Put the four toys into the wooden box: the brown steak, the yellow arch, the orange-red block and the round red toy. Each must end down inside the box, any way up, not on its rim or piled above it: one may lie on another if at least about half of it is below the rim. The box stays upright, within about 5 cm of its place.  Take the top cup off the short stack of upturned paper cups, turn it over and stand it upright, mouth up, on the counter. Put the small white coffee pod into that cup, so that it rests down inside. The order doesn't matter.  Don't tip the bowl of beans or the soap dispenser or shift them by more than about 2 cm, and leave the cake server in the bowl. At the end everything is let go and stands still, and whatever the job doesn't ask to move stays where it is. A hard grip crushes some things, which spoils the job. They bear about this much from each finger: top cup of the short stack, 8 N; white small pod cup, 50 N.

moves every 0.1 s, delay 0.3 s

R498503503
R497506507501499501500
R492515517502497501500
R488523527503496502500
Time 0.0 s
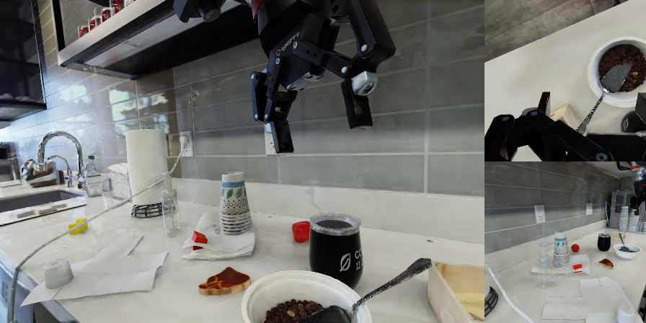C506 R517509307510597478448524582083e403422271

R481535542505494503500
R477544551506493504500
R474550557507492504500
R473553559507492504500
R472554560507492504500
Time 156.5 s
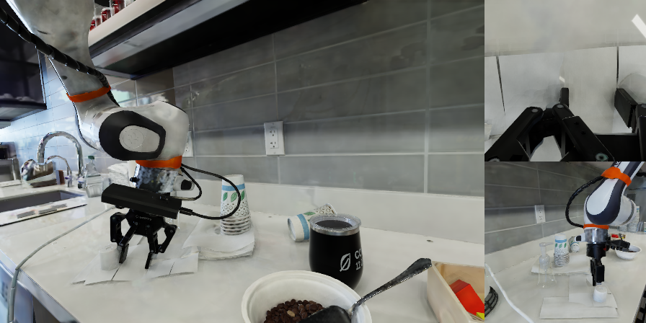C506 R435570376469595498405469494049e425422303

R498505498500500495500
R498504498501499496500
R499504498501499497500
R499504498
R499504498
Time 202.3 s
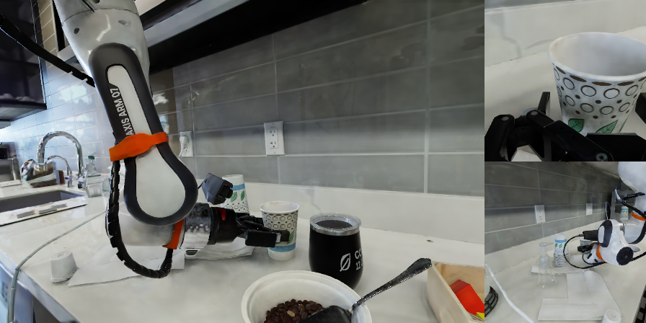C506 R519557383591524535535500407084e433431325

R426468486498502502482
R426465488498502503482
R426467488498503507485
R426470488499503510495
R425475489499504517500
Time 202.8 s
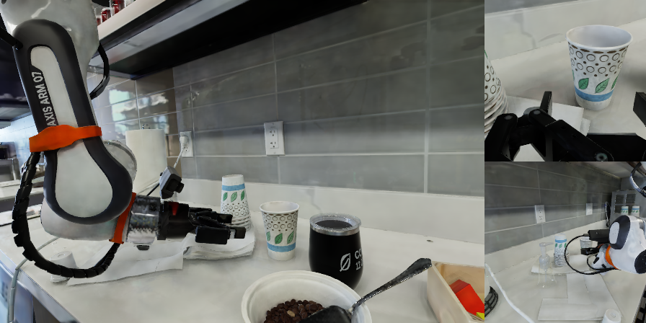C506 R493551379590526535535503406075e425424311

R423480491499504524500
R422485493499506531500
R420488495500506536500
R419492496500508540500
R417494497500509542500
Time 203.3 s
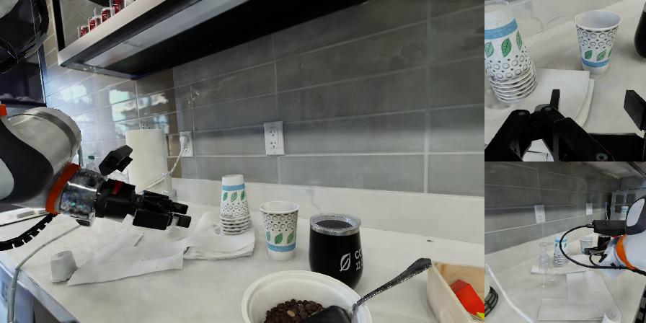C506 R466544376586541530529509405065e421420289

R416498498499511544500
R416500501498512545500
R418503504497514544500
R420504505495514543500
R427505507494514538500e518499518
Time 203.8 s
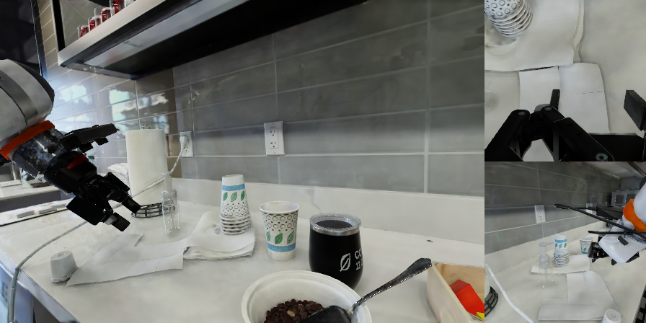C506 R437543372560578519507519402065e425421269

R433505508494513534500e515498523
R444505510495510528500
R453505511495508523500
R466503512496506517500
R474501514498504513500
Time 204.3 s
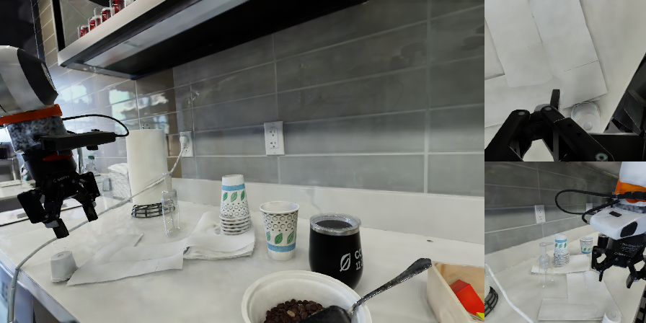C506 R413546369523597506482510402065e432422268

R483499515499502508500
R488498515500500506500
R491497515501500504500
R492496515501499504500
R492496515501499504500
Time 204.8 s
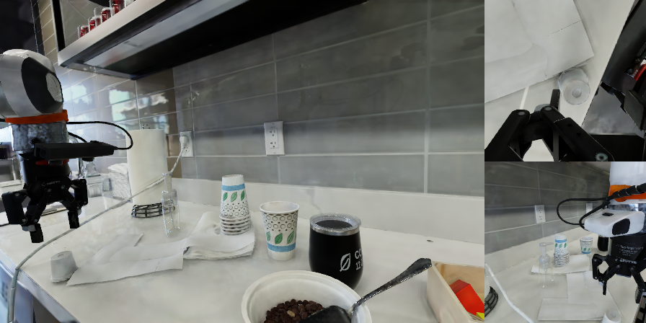C506 R402548368503600499471500404065e435422272

R492496515501499504500
R494497514
R496499510
R498500505
hold
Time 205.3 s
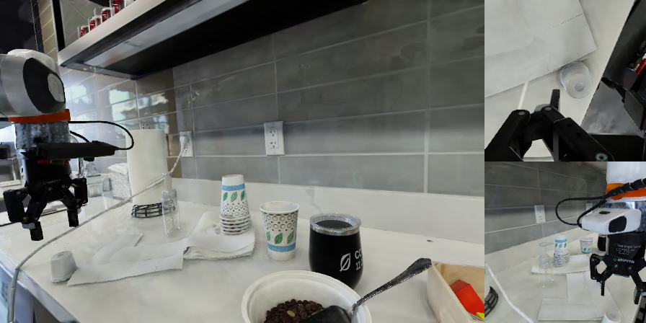C506 R400547370500600499472499404065e434421274

hold
hold
hold
hold
hold
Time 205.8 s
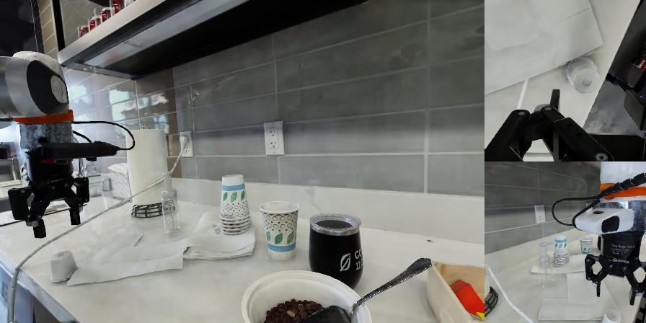C506 R400547372500600499472499404065e433421276

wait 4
R499505498
R499511497
R499524497
R499535498
R499539498
R500539499
R500532500
R501527501
R501518502
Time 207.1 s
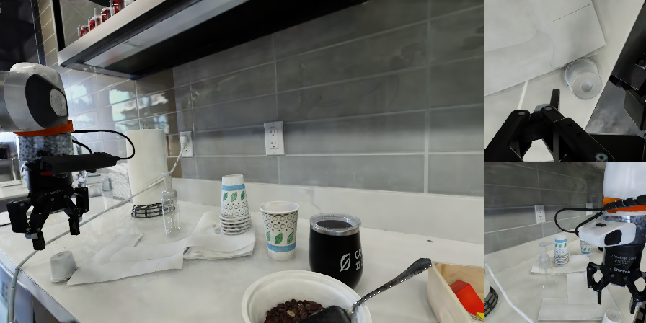C506 R399554371499600501472500404065e431420280

R501512501
R500508501
R500505501
R500504501
R500504501
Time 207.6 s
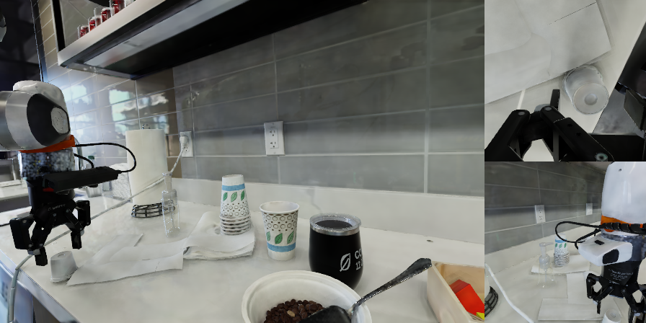C506 R399561371499600500472500404065e428420286

R500504501
R500504501
R500503501
hold
hold
R500498502
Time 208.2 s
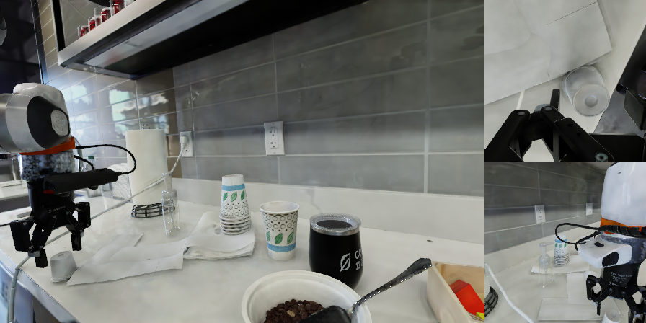C506 R399562371499600500472499404065e427420287

R500498501
hold
hold
hold
R500499499500500500460
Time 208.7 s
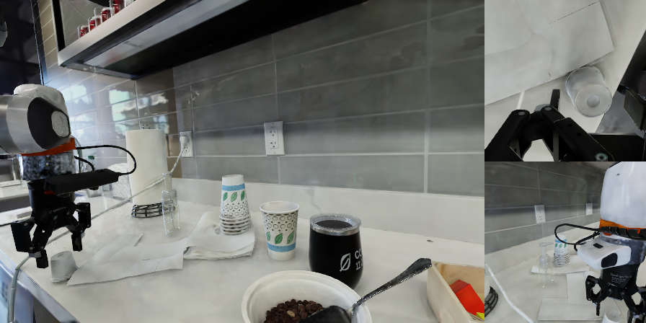C506 R399562371500600500472500404065e426420288

R500499499500500500460
R500499499500500500460
R500499499500500500460
R500499499500500500460
R500499499500500500466
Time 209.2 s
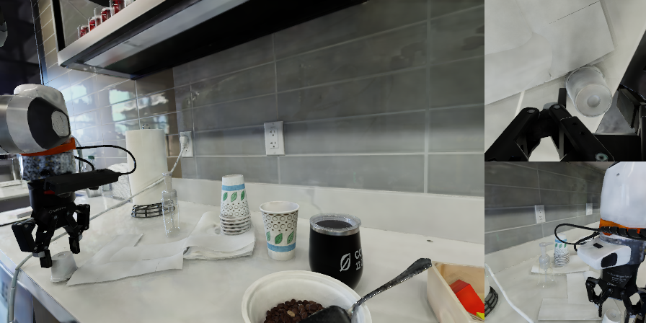C506 R399562371500600500472500404052e426420288

R500500499500500500467
R500500499500500500467
hold
hold
hold
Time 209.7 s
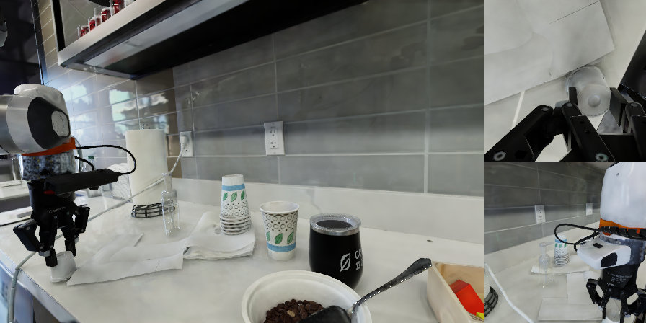C506 R399562372499600500472500404033e427420288

hold
R500497499
R499494499
R498486499
R498479498
R498474499
R498472499
R499477499
R501482499
R502489500
R503494500
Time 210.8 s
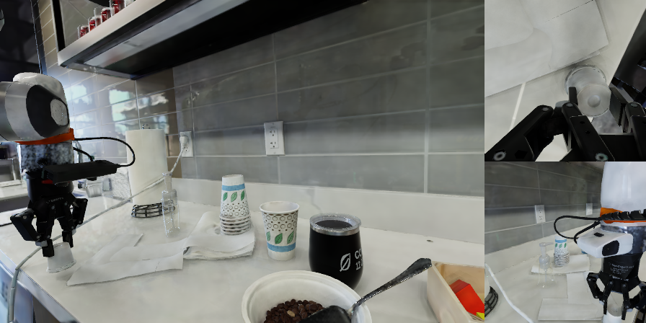C506 R398556371498600500473499404033e430420283

R503496501500501497490
R503497501500501497490
R503498501500501497490
R504498501500501497490
R504498501500501497490
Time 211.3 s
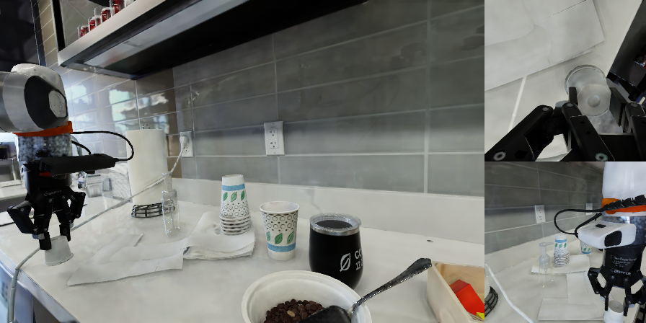C506 R398553371497600500473499404033e432420280

R504498502
R504499501
R503499501
hold
hold
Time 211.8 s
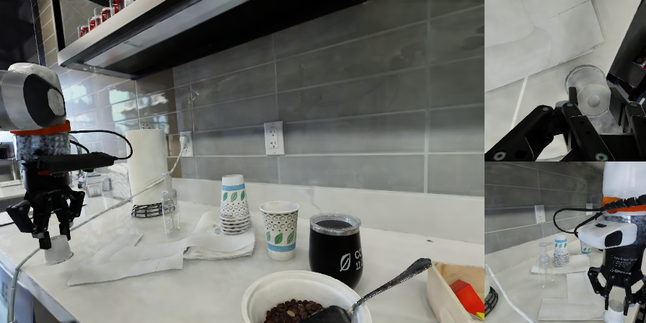C506 R398553371499600500472499404033e431420280

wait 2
R503499500
R507498500500501500490
R517495501500502500490
R525492502500503500490
R539488503500505501490
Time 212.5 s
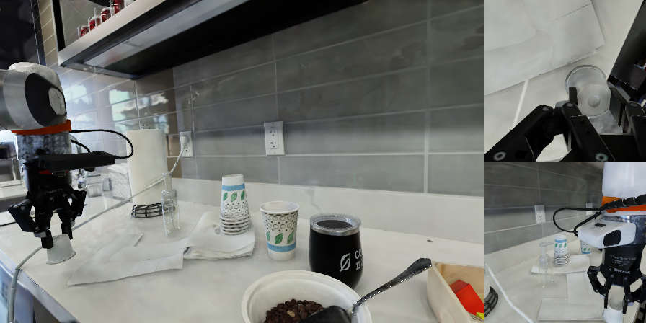C506 R399553371500600500472500404033e431420279

R548485504500505501490
R558482504501505502490
R563480504501504502490
R564480504501504503490
R564480504501503503490
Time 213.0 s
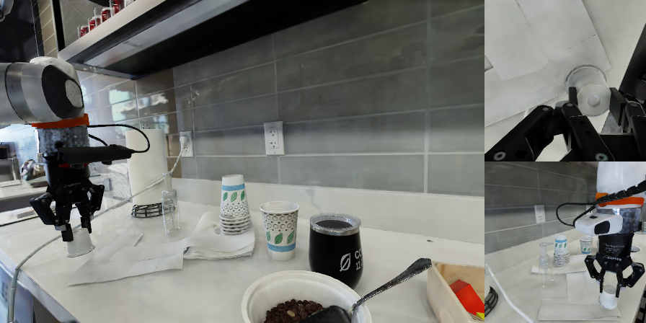C506 R411550373502600499465500406033e433421275

R564481505500502502490
R564482505500502502490
R564482506
R564483507500500502490
R565484507
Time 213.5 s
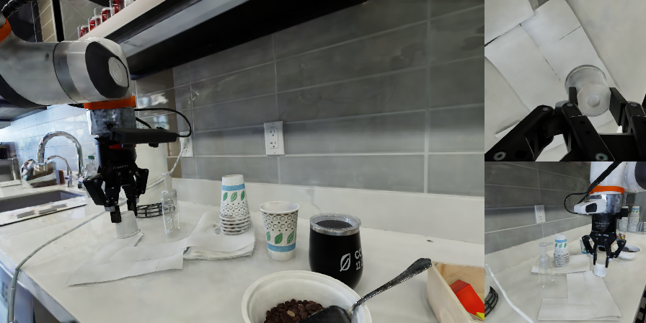C506 R436542374501600500458500409033e436423268

R566485508
R567487509
R568488510499497500490
R569489511498496500490
R570490511498496500490
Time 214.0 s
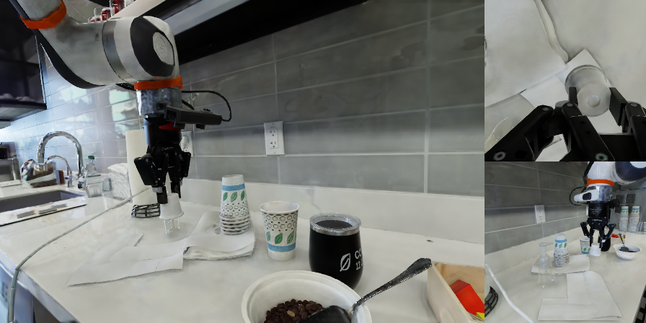C506 R458535376500600501455501411033e437423267

R570491512498497500490
R568492514
R565495515499499502490
R563497517499500502490
R558500517499502501490
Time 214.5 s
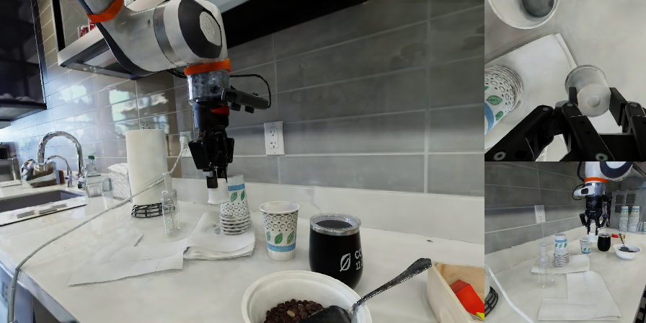C506 R487528377501600501455501411033e438422275

R553502517498503500490
R544504516498503499490
R538505515498503499490
R528506513
R522505511499501499490
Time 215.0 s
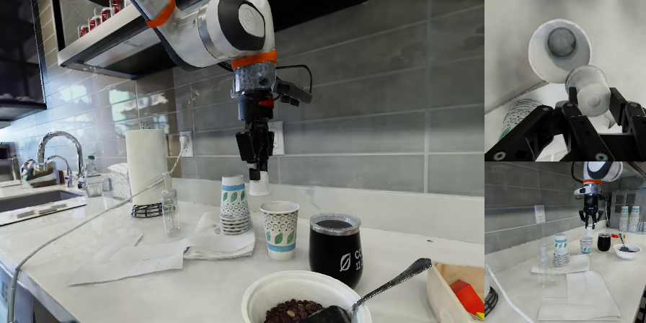C506 R508526378499600501451501413033e436421290

R515504509
R510502507
R507501506
R505500506
R504500506
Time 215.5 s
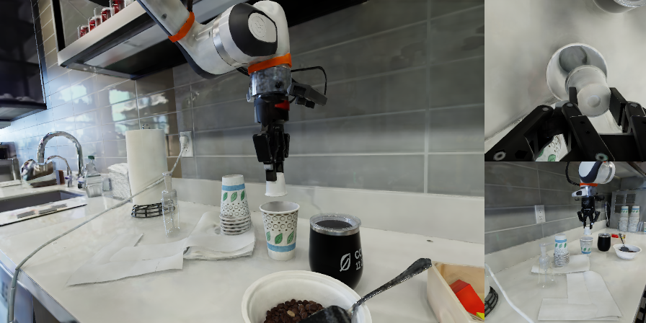C506 R516528381500600499447499415033e434423303

R503500506
R503500505
R502501504
R501501503
hold
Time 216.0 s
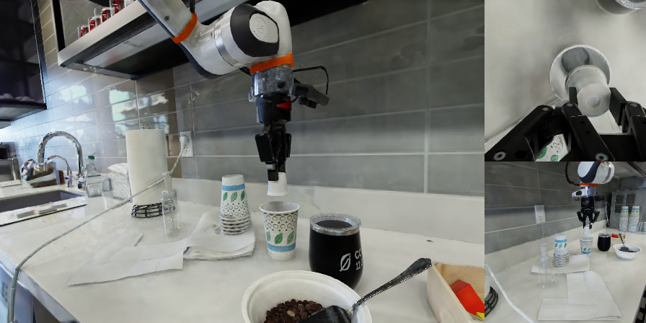C506 R517527381499600500448499415033e433423305

hold
hold
hold
hold
hold
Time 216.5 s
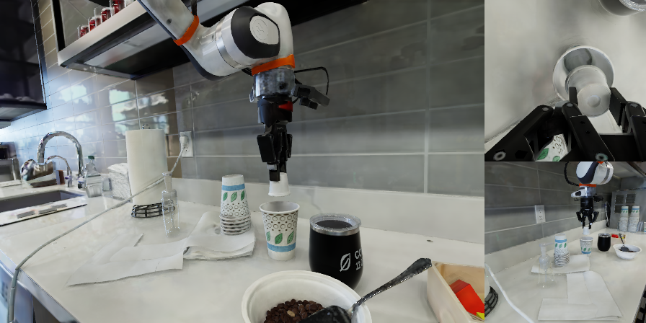C506 R518528382500600499448499414033e433424307

R499504500
R499509500
R499522499
R499535499
R501546498
R504552497
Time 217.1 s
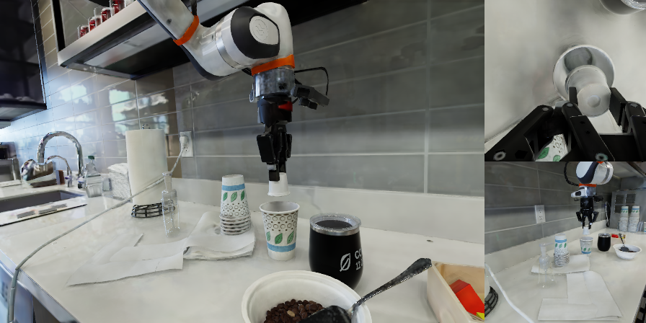C506 R517528382499600500448499414033e433424308

R505547497
R505540498
R505531499
R504526500
R503523499
